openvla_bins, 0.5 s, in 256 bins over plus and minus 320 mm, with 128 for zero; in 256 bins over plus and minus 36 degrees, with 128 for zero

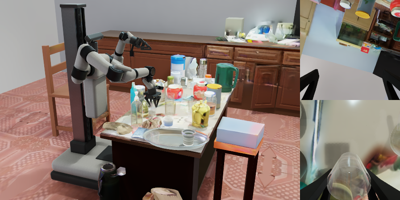R 23 33 2031, 9 88 47, 81 20 -54, 45. L -10 -362 2104, 88 44 -17, 20 -2 98, 89. Camera 786, 0 -94 -34

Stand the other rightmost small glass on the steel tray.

135 122 86 129 141 132 109 128 128 128 128 128 128 252
